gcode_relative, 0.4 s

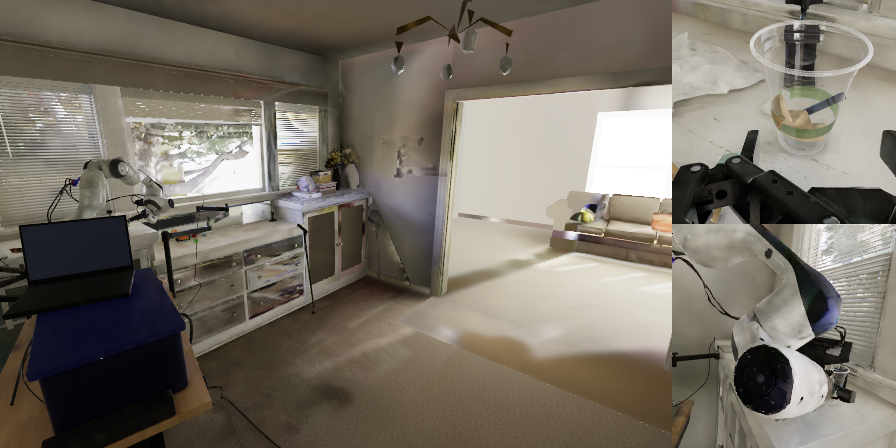R 573 -206 64, 67 65 -37, 70 -72 0, 88. Camera -2048 -81 601, 79 -56 -25, -58 -82 0

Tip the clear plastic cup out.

G91 G1 X18.5 Y20.6 Z-4.2 A0.0 B0.0 C0.0 S88.2
